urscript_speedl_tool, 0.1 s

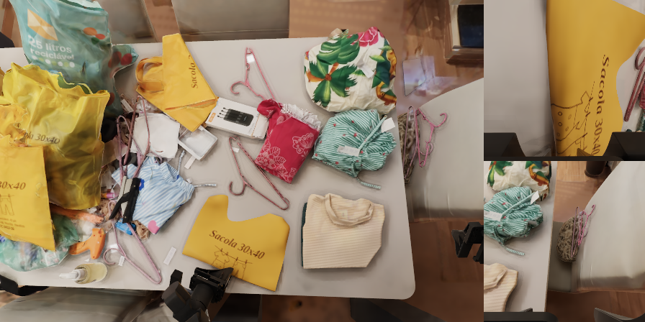R 491 834 10, 0 70 71, 100 -1 1, 74. L -122 1035 -107, 25 74 62, 27 -67 69, 31. Camera 1057, -8 97 24, 100 8 0

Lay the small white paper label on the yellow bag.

speedl(in_tool([0.000, 0.000, 0.000, 0.00, 0.00, 0.00]), a=5) # right
rq_move(1) # right
speedl(in_tool([0.021, 0.003, -0.132, 0.11, -0.01, 0.15]), a=5) # left
rq_move(143) # left
